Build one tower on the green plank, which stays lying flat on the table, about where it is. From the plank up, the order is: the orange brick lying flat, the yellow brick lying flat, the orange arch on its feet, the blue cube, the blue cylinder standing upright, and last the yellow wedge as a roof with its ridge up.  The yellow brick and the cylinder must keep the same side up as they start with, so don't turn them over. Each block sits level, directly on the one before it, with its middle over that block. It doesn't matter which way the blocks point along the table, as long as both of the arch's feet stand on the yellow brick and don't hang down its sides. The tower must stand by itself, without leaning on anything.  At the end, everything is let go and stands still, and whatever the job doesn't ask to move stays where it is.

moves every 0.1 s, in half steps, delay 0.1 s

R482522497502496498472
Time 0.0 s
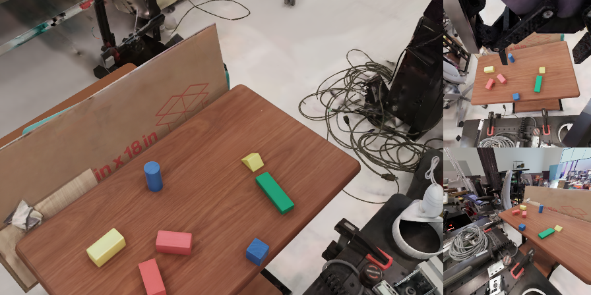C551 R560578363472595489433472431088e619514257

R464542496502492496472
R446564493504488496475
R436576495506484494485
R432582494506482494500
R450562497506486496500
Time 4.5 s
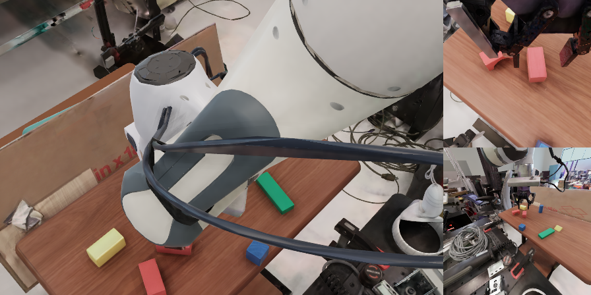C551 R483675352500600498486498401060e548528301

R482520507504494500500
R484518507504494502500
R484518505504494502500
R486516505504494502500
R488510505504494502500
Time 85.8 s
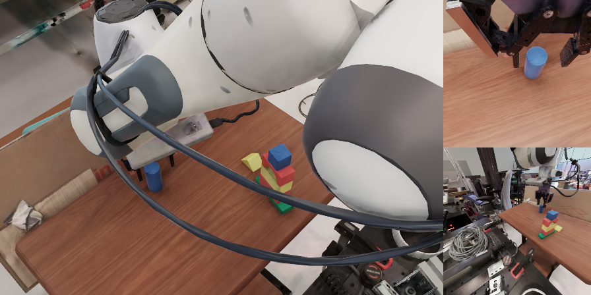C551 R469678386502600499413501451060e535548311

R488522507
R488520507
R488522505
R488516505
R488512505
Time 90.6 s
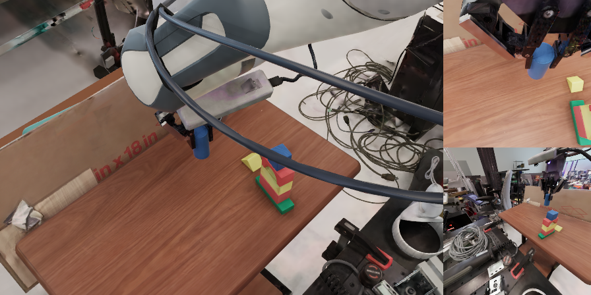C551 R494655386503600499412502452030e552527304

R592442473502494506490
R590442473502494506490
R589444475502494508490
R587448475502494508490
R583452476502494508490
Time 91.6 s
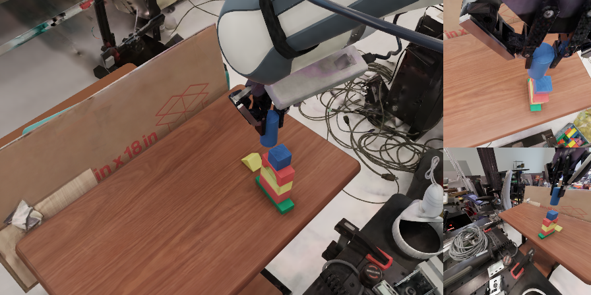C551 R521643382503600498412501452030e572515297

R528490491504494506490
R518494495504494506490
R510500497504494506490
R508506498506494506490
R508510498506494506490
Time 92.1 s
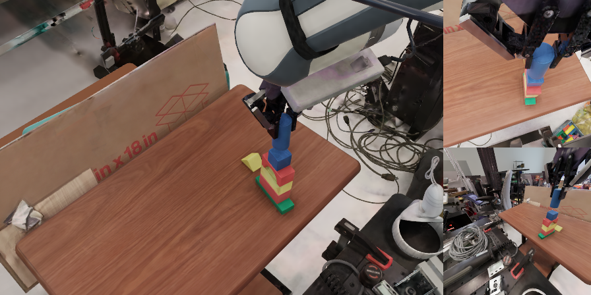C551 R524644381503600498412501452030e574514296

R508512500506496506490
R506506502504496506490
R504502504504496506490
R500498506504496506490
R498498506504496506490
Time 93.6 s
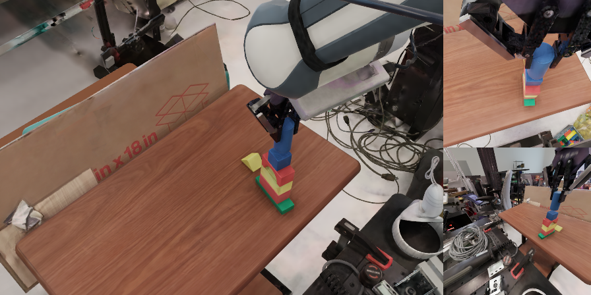C551 R525645381500600500414500450030e575513296

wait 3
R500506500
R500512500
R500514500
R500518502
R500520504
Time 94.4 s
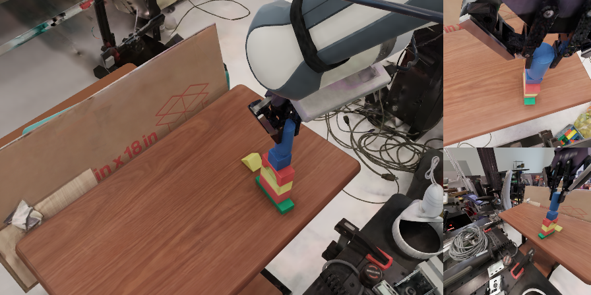C551 R525646380500600500414500450030e575513296

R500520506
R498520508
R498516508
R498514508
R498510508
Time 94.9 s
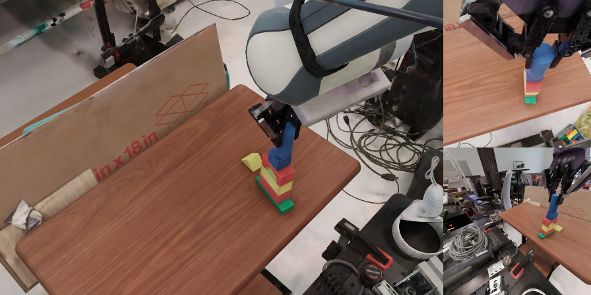C551 R525647380500600500414500450030e575514296

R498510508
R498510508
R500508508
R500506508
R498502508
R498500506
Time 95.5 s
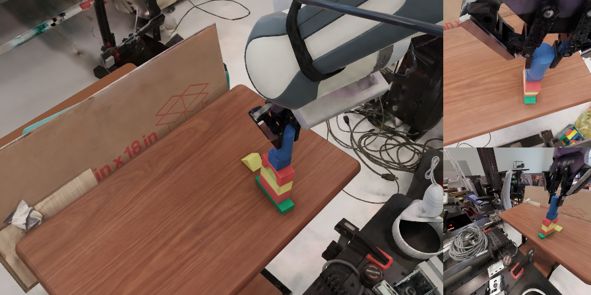C551 R525649381500600500413500450030e574514297

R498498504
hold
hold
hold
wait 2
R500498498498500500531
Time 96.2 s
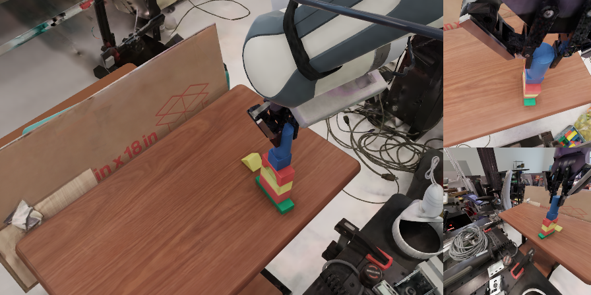C551 R525649381500600500414501450030e573514297

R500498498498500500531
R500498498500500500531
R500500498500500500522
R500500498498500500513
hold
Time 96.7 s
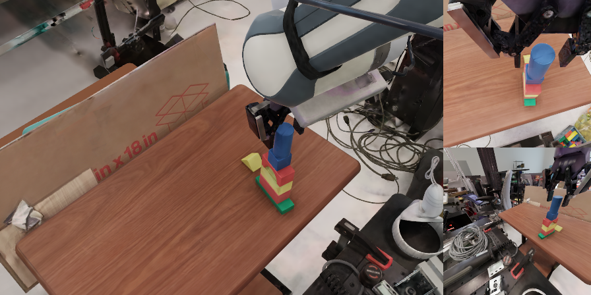C551 R525649381500600500414500450060e573514297

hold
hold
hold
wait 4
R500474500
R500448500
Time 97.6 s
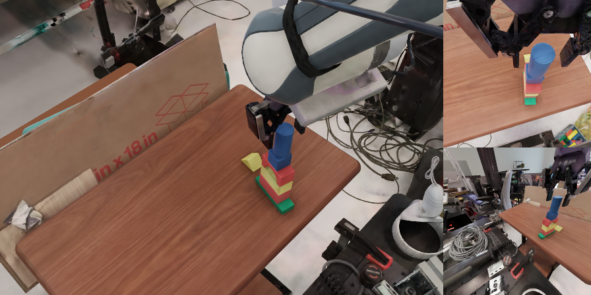C551 R525648381500600499414500450060e574514297

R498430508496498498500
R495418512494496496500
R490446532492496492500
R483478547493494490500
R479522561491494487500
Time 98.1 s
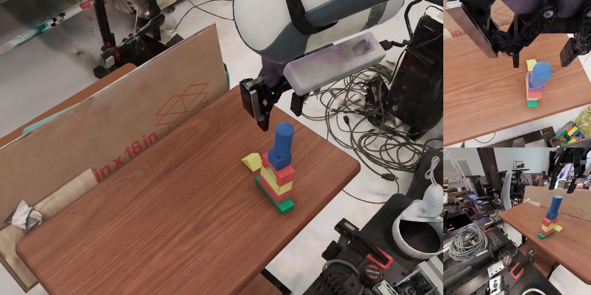C551 R522637384502600494415498448060e572516299

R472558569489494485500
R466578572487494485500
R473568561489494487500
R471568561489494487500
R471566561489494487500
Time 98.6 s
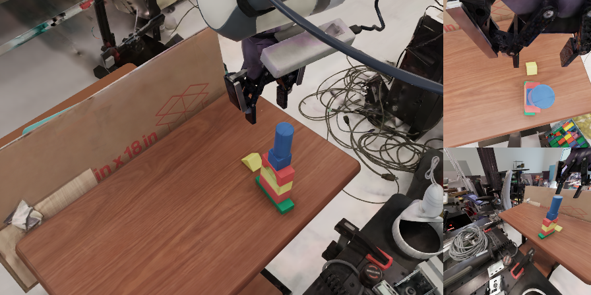C551 R518647393508599486416499445060e561524307

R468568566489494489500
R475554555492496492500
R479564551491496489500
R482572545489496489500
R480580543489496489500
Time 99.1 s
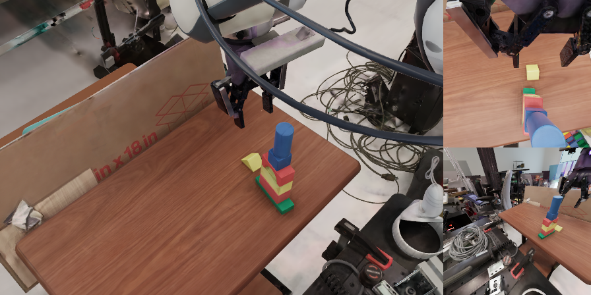C551 R514660400514596478418499442060e551538319

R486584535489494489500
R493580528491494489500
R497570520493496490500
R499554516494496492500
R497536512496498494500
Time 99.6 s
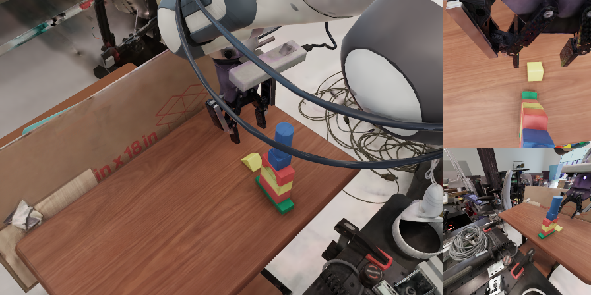C551 R513674402520594472420499440060e546550326

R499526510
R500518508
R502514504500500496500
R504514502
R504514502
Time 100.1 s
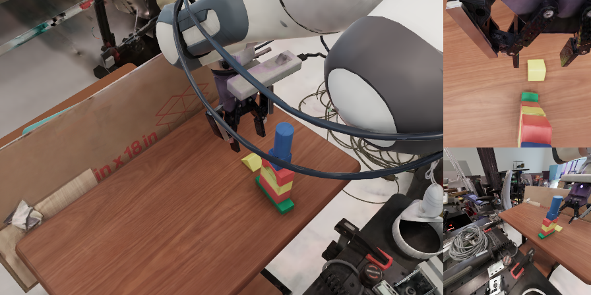C551 R513679402521593470421499439060e545555328

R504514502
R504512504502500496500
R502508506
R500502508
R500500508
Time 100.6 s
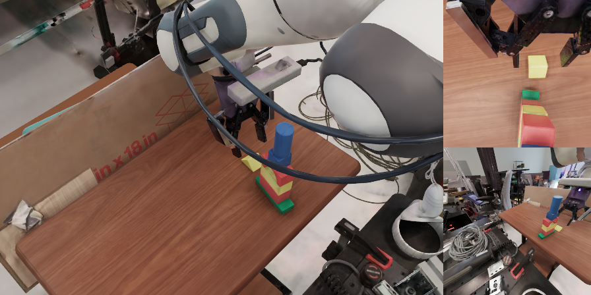C551 R514681402522592469421499439060e544557329

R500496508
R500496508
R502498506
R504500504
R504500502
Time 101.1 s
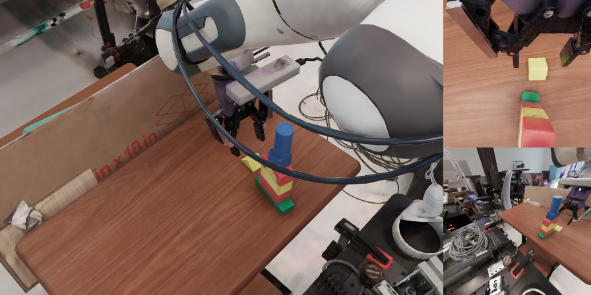C551 R513681402522593470421499439060e544557329

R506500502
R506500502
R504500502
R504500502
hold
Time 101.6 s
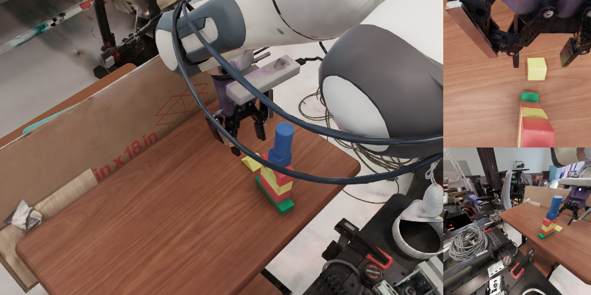C551 R514681402523593470420500439060e544557329

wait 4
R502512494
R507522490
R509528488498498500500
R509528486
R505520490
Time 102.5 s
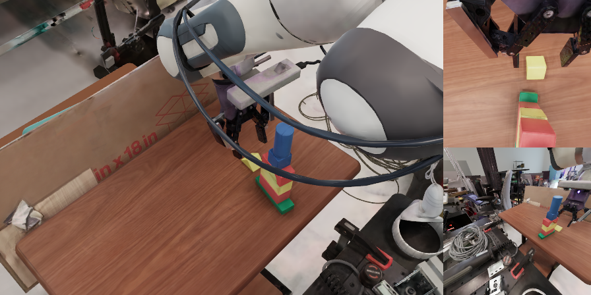C551 R515684402524593470421501439060e544558329

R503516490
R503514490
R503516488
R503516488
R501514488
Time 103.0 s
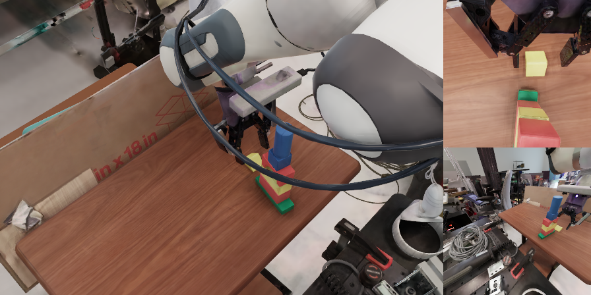C551 R516687401524592471421502439060e543559329

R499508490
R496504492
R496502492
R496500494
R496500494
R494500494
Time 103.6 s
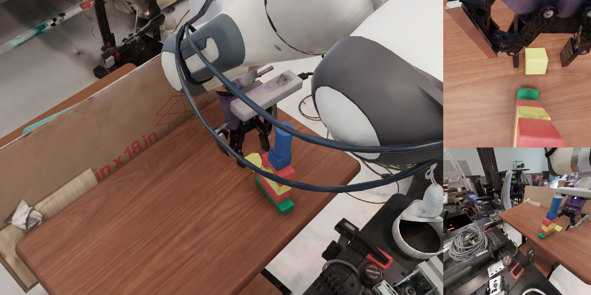C551 R516688401525592471421502439060e543559329

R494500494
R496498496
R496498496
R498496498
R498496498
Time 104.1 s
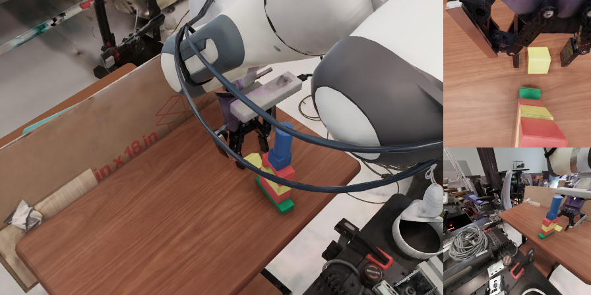C551 R516689400524592470421500438060e543559329

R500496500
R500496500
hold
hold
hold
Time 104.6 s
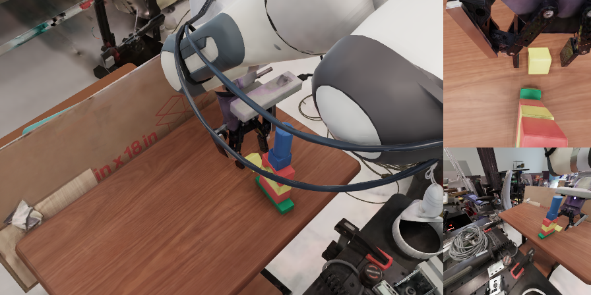C551 R516688400523593470421500439060e543559329

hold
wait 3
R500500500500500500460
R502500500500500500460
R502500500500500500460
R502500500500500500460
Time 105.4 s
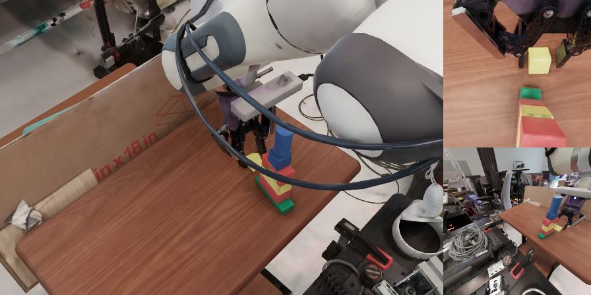C551 R516688400523593470421500439037e543559329

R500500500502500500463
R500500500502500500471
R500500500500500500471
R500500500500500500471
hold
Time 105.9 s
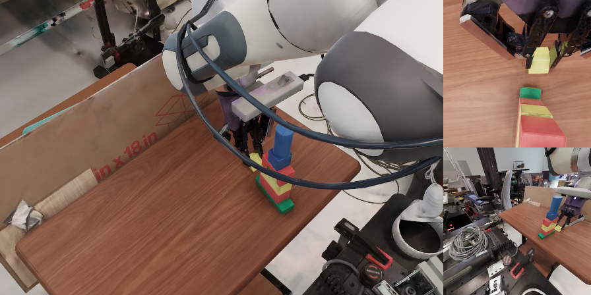C551 R516688400523593470421500439029e544558329

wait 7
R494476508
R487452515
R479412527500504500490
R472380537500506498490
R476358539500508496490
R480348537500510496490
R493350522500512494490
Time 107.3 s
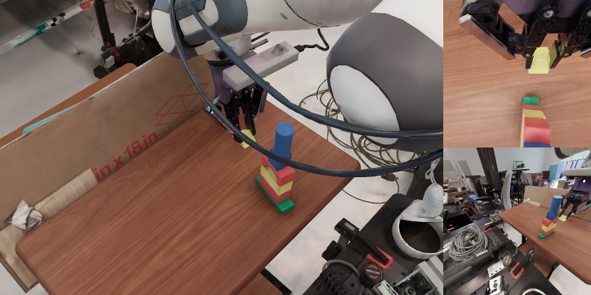C551 R510668405519593470420497440029e546552328

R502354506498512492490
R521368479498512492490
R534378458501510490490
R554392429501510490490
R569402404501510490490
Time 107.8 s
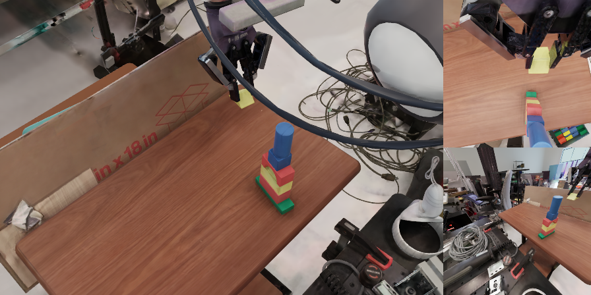C551 R511644404517593468417496445029e551541322

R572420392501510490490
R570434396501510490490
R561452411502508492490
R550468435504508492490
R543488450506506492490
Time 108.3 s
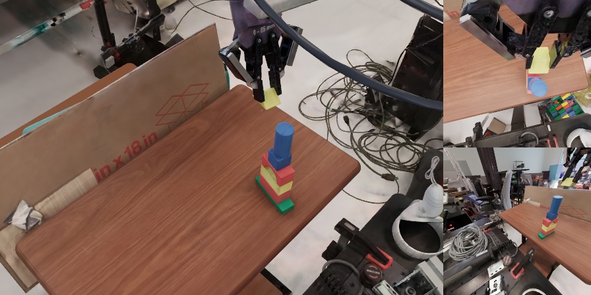C551 R520631387517592466415496448029e560526311

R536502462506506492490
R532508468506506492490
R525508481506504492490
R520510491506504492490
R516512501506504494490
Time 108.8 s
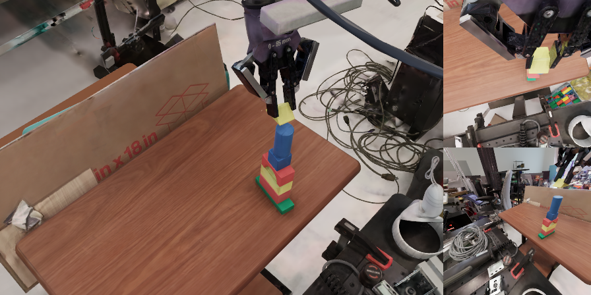C551 R523632380516592465414496449029e564521307

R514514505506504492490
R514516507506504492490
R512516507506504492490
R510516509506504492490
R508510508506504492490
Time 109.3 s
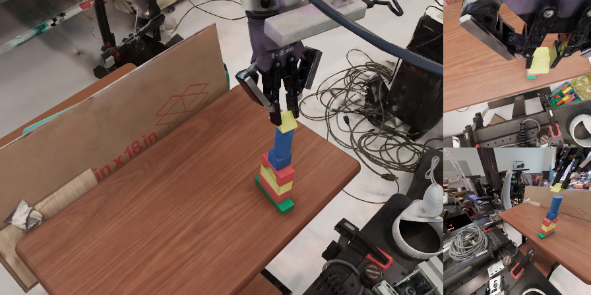C551 R525635379516592465414496449029e565521306

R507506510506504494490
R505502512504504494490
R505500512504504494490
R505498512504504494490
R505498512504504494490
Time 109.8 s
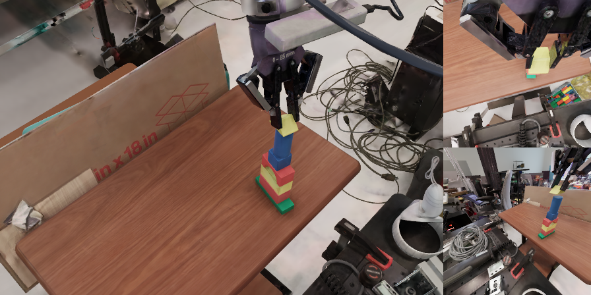C551 R525636379516592466414497450029e564521306

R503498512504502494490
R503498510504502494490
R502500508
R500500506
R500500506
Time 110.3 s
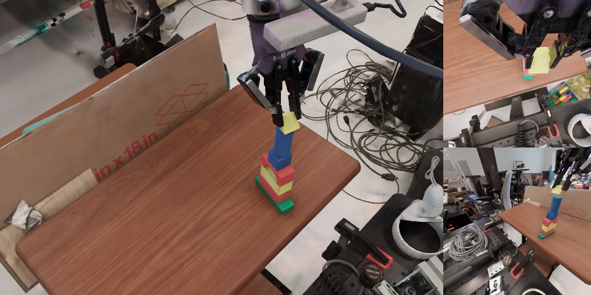C551 R525636380518593467413500451029e564521306

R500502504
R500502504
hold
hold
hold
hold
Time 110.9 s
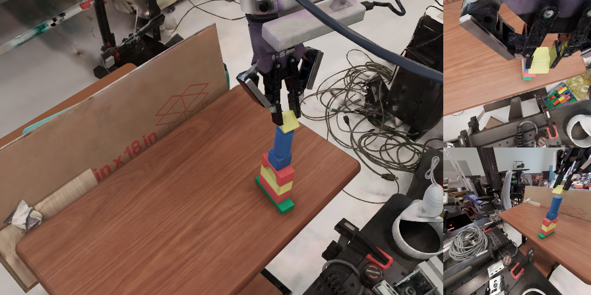C551 R525636381518593468413500451029e564521306

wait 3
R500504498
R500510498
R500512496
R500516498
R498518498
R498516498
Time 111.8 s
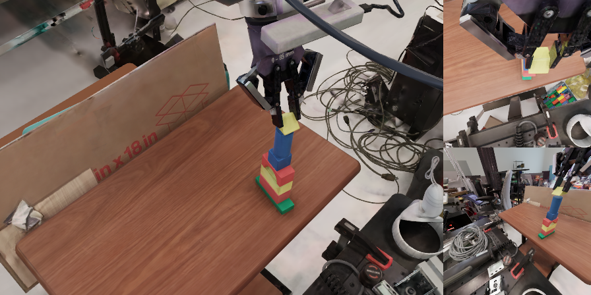C551 R526638381519592467413501451029e563522307

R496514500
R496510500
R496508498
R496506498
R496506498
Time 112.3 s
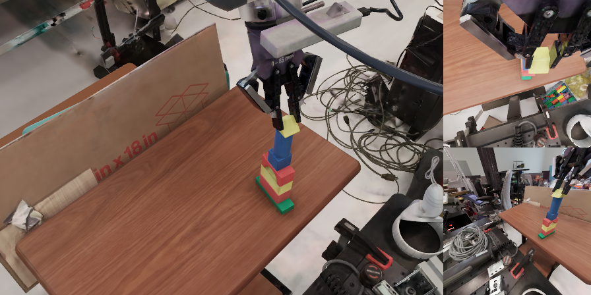C551 R526639381520592467413501451029e562522307

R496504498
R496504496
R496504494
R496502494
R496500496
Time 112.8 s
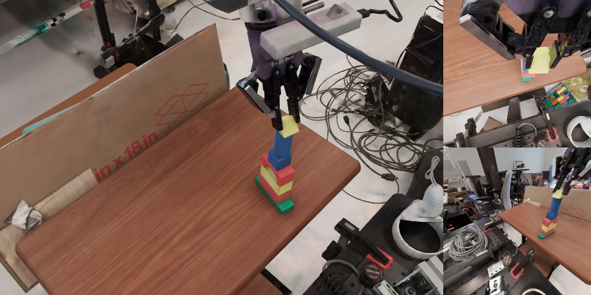C551 R525640381519593468413501451029e562522307

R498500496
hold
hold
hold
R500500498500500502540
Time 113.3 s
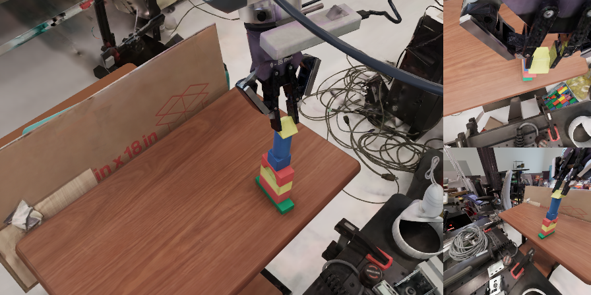C551 R525640381519593468413500451029e562522307

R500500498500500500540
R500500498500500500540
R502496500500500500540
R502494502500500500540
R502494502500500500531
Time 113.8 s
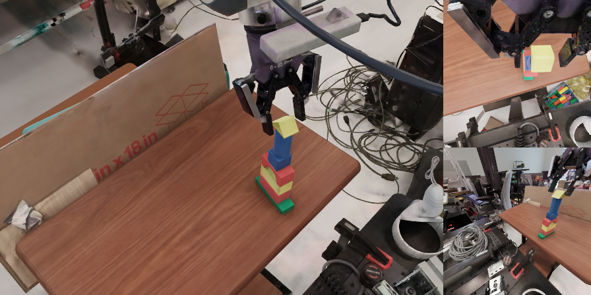C551 R525640380518593467413500451066e562522307

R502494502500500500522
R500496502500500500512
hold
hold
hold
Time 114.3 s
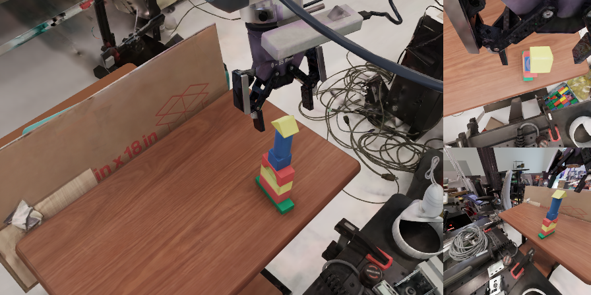C551 R525639381518593468413500451088e563522306

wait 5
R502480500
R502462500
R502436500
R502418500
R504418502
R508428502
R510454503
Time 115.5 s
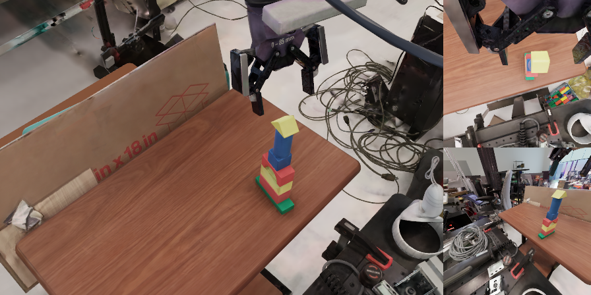C551 R524626380516593467413497450088e566520304

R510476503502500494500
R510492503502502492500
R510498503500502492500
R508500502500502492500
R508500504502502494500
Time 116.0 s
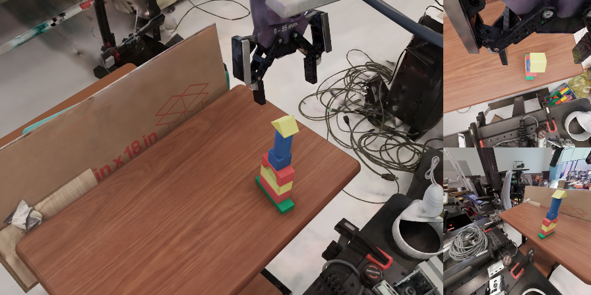C551 R525624380517593467413498450088e568519303

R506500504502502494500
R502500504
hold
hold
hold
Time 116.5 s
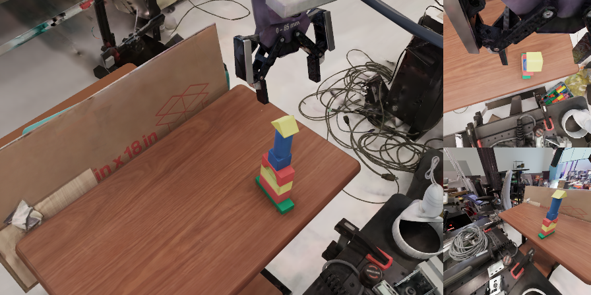C551 R525624380518593467413500451088e567519303

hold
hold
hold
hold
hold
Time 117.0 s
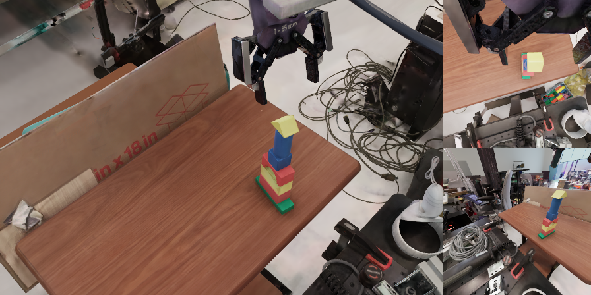C551 R525625381519593468413500451088e567519304

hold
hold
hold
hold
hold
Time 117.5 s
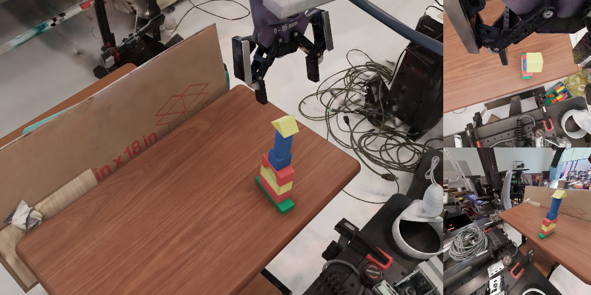C551 R525625381519593468413500451088e567519304

hold
hold
hold
hold
hold
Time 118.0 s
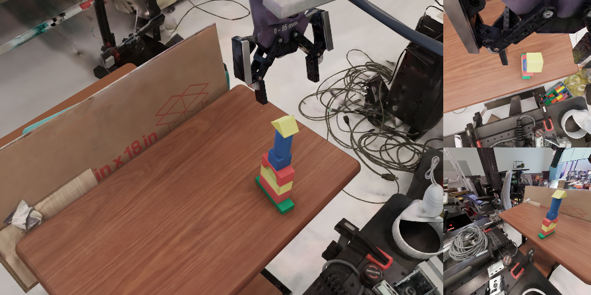C551 R525625381519593468413500451088e567519304

hold
hold
hold
hold
hold
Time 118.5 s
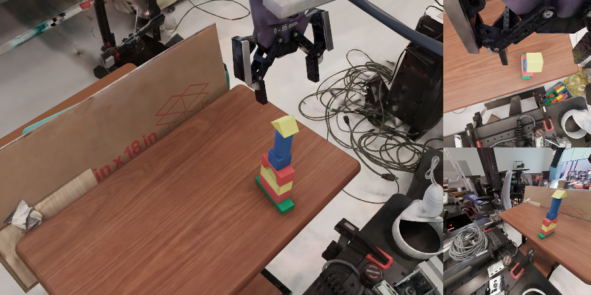C551 R525625381519593468413500451088e567519304

done
